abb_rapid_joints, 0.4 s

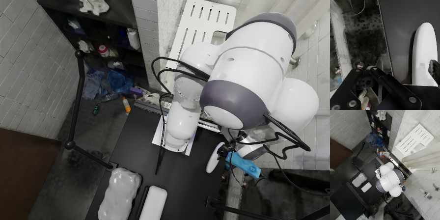R joints -89 -1 -15 -166 -62 149 -32, -122 -274 496, -43 13 -89, 25 97 2, 72. Camera -220 14 1390, 29 9 -95, 31 -95 0
MoveAbsJ [-88.9,-0.8,-15.3,-165.9,-62.2,148.9,-32.1], vmax, fine, tool0;
g_MoveTo 71.9;

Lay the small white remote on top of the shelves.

MoveAbsJ [-83.7,-7.6,-10.7,-171.0,-51.6,142.6,-32.6], vmax, fine, tool0;
g_MoveTo 71.5;
